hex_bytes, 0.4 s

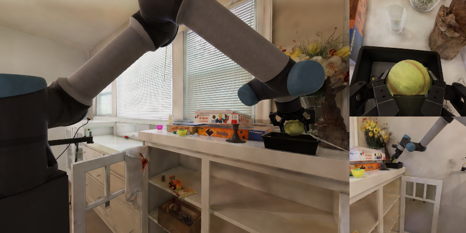R 485 71 572, 48 81 33, 70 -14 -70, 59. Camera 148, 0 3 100, 100 1 0

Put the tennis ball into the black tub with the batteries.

7AF7DD8CA80080080021C
